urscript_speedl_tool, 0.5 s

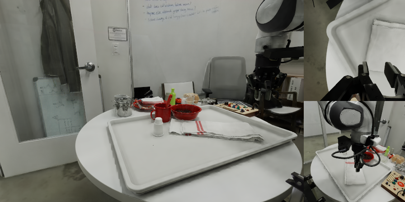R 427 135 557, 3 100 -2, -100 3 9, 29. Camera 297, 0 25 97, 100 1 0

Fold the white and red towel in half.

speedl(in_tool([0.004, 0.008, 0.031, -0.03, -0.02, 0.13]), a=5)
rq_move(164)
